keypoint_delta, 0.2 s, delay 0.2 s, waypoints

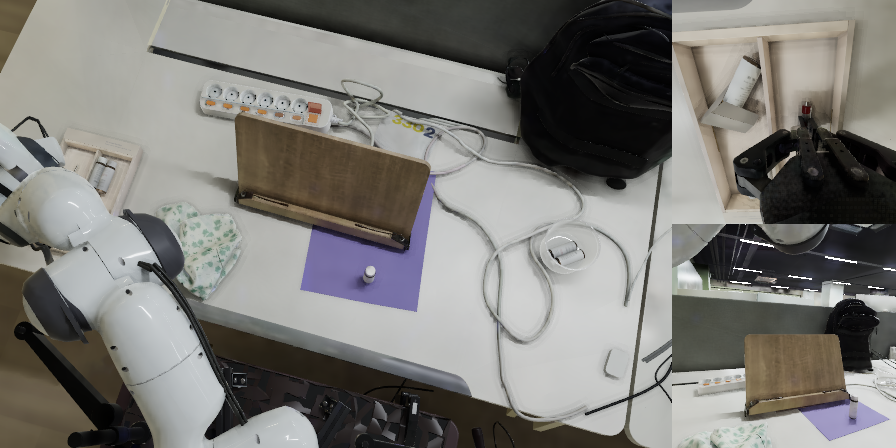R -632 1306 462, 0 100 -1, -95 0 33, 8. Camera 1322, 0 96 30, 100 0 0

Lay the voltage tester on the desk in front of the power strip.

R501489501492500505508500500
